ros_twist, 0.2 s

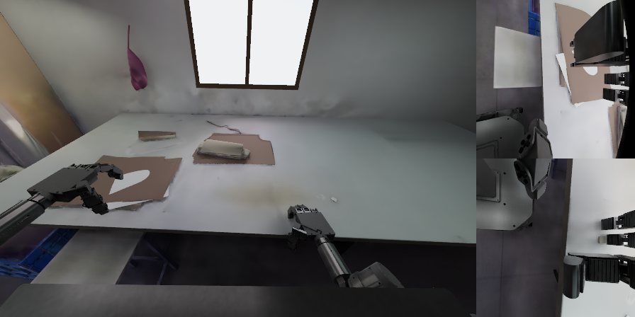R 370 -249 24, -4 18 -98, -85 51 12, 124, tips -60 -29 152, -101 -167 146, -84 -198 140, -6 -90 64. L 403 474 218, 2 -17 -99, 91 41 -5, 123, tips -61 49 146, -93 189 127, -70 213 122, -11 105 32. Base. Camera 52 -1 664, 79 0 -61, 1 -100 1

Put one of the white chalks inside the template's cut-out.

right_twist: {linear: {x: -0.100, y: 0.003, z: 0.000}, angular: {x: 0.03, y: 0.00, z: -0.02}}
right_gripper: {position: 0.124}
right_thumb: {thumb_x: 0.000, thumb_y: 0.000, thumb_z: 0.000}
right_index: {index_x: 0.000, index_y: 0.000, index_z: 0.000}
right_middle: {middle_x: -0.003, middle_y: -0.005, middle_z: -0.002}
right_ring: {ring_x: 0.000, ring_y: 0.000, ring_z: 0.000}
left_twist: {linear: {x: 0.000, y: 0.000, z: 0.000}, angular: {x: 0.00, y: 0.00, z: 0.00}}
left_gripper: {position: 0.124}
left_thumb: {thumb_x: 0.000, thumb_y: 0.000, thumb_z: 0.000}
left_index: {index_x: 0.000, index_y: 0.000, index_z: 0.000}
left_middle: {middle_x: 0.000, middle_y: 0.000, middle_z: 0.000}
left_ring: {ring_x: 0.000, ring_y: 0.000, ring_z: 0.000}
cmd_vel: {linear: {x: 0.000, y: 0.000}, angular: {z: 0.00}}
